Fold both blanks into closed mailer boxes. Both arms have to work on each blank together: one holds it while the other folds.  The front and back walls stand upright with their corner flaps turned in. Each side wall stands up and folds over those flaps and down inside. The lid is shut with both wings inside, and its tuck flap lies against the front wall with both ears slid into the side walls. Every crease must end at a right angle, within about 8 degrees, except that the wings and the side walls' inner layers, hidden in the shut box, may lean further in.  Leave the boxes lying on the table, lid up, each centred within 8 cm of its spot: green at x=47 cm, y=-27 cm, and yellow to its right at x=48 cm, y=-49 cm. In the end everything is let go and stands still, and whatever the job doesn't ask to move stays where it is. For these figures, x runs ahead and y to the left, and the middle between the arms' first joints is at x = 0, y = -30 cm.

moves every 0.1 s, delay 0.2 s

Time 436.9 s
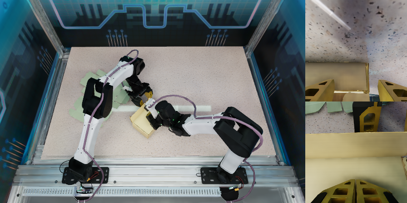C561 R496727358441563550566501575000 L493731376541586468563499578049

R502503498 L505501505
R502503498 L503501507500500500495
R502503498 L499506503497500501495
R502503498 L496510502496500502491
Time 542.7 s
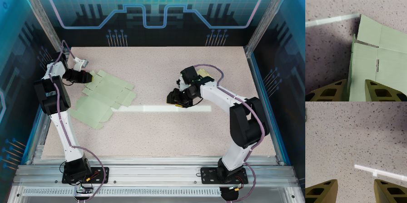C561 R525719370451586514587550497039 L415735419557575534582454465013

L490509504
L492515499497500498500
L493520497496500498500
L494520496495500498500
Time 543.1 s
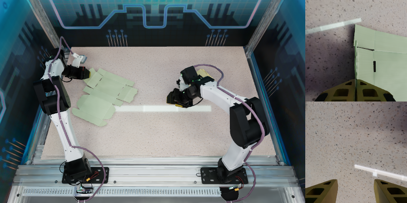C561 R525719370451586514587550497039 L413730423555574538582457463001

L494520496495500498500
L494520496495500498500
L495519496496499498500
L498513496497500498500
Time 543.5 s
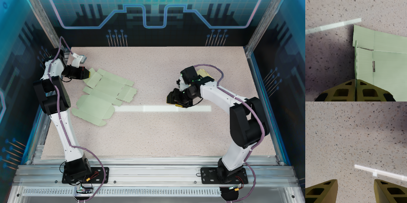C561 R525719370451586514587550497039 L412732423555574537582457463001

L501505498
L502501499
L502500500
L502500500
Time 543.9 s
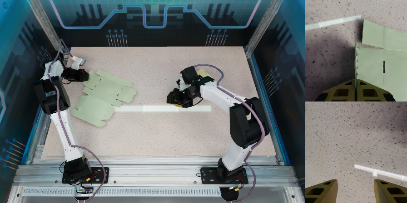C561 R525719370451586514587550497039 L411735422556575535582455465001

hold
hold
L501493502
L500487502501499500500
L506486496502497500500
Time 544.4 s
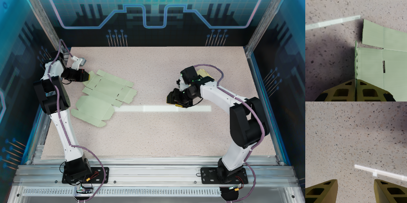C561 R525719370451586514587550497039 L412735422557575535582455465001

L512486489503494501500
L522485478503491501500
L526482473503489502500
L531482473504488504500
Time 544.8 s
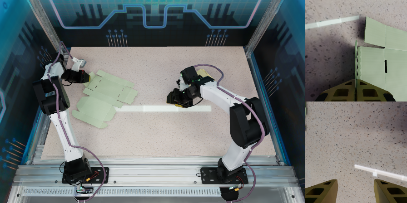C561 R525719370451586514587550497039 L414736416558574536582451469001

L533482474506487505500
L533482472507485506500
L533482471507483506500
L532483471508482506500
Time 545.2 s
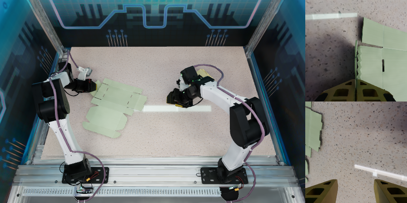C561 R525719370451586514587550497039 L427736401556575536583449478001

L532483471508481505500
L530484472509481505500
L529484474509481505500
L527485477509481504500
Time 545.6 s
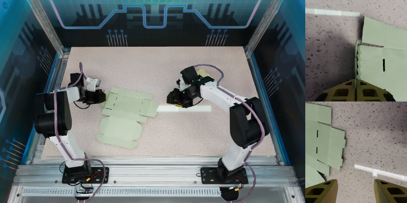C561 R525719370451586514587550497039 L441735384549577541586451488001

L524485479509481503500
L520484485510483503500
L517484489511484502500
L507482500517487501500
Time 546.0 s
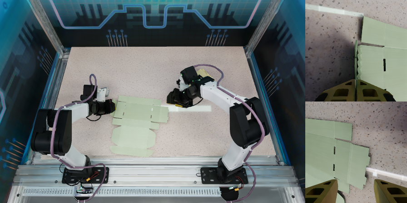C561 R525719370451586514587550497039 L453735371543578544588454496001

L499481508523489501500
L494480514526491500500
L495478516529492500500
L495478515528493500500
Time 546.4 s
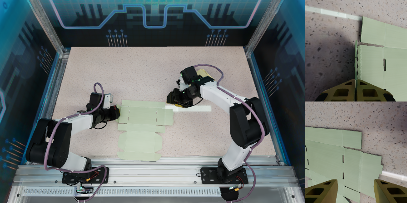C561 R525719370451586514587550497039 L456736366541575552589454496001

L495480513526493501500
L494483511520494501500
L493486509514494502500
L493487509511494502500
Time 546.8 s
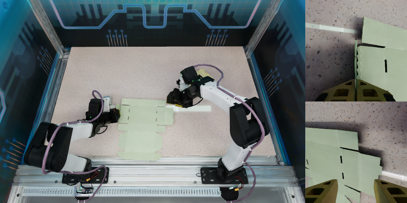C561 R525719370451586514587550497039 L457735367542566562588453490001

L493488508510494502500
L493488508510494502500
L493488508510494502500
L493488508510494502500
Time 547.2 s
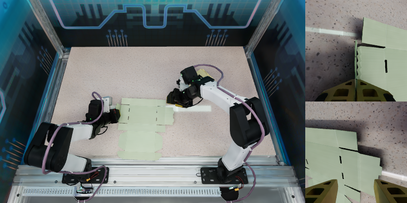C561 R525719370451586514587550497039 L457735367542565564588454489001

L493488508510494502500
L493488508508494502500
L494489508507495501500
L495490507505496500500
